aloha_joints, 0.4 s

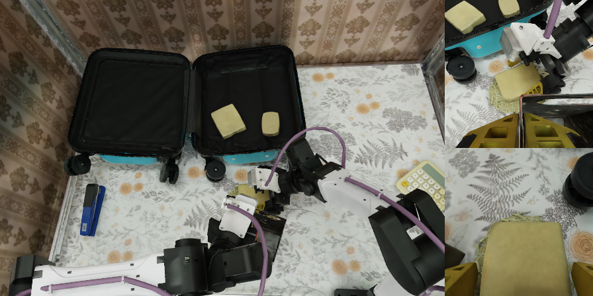R joints 29 104 54 -12 -45 -54, 262 -10 58, -8 77 -63, 99 10 0, 70. L joints -83 77 62 -45 -42 -49, 169 20 201, 72 -24 -65, -31 -95 1, 2. Camera 14 -12 898, 41 11 -90, 5 -99 -10
[-1.440, 1.338, 1.081, -0.785, -0.736, -0.856, 0.02, 0.506, 1.810, 0.937, -0.206, -0.791, -0.936, 0.75]

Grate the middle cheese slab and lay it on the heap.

[-1.445, 1.351, 1.077, -0.806, -0.727, -0.844, 0.00, 0.507, 1.812, 0.918, -0.189, -0.771, -0.936, 0.85]
